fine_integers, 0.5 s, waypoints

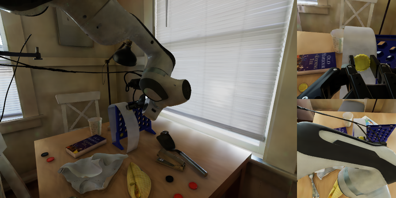R 631 58 254, 2 94 -35, 100 -1 3, 31. Camera 181 -517 461, 69 69 -23, 70 -71 -1
63135,5786,25397,-14654,-14895,-10509,3072

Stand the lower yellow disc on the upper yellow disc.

69561,6092,27232,-13115,-12763,-11694,36
